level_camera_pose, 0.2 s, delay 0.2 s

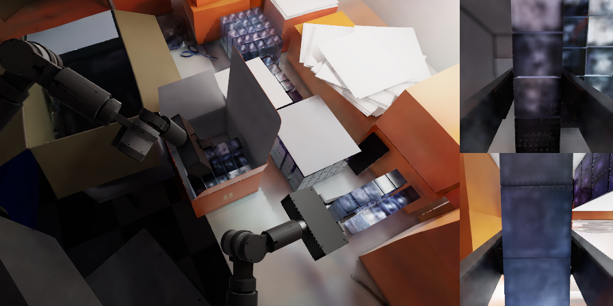R 299 748 230, 83 38 40, -44 0 90, 43. L -75 801 402, 30 94 16, 41 2 -91, 43. Camera 958, 0 89 46, 100 0 0
R575687307583538540456500590043 L481700350530594516541502409043

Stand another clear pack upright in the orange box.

R562679304563538568427500568000 L480706353531594515541501409030
